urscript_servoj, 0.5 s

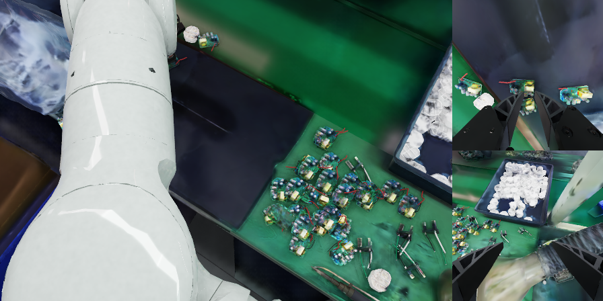R joints -21 12 0 -131 96 37 -20, 357 -316 229, 53 14 -83, 25 -97 -1, 89. L joints 3 -50 93 -41 -33 -34 -16, 418 595 45, 12 12 -99, -91 40 -6, 30. Camera 39 141 805, 31 20 -93, 55 -83 0
servoj([-0.3699, 0.2082, -0.0033, -2.2805, 1.6738, 0.6380, -0.3424]) # right
rq_move(2) # right
servoj([0.0480, -0.8668, 1.6167, -0.7152, -0.5752, -0.5901, -0.2715]) # left
rq_move(169) # left

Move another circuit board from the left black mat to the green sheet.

servoj([0.1823, -0.8856, 1.5694, -0.5929, -0.6176, -0.6142, -0.2775]) # left
